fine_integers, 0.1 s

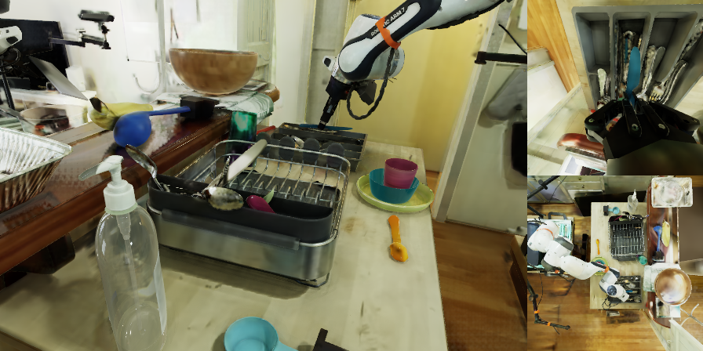R 651 -424 92, 32 -16 -93, -7 98 -19, 14. Camera 420 618 407, 34 -83 -43, -92 -40 4
65110,-42423,9214,-1412,28073,-2587,1424

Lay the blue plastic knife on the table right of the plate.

59485,-41581,9378,245,28056,-2604,0
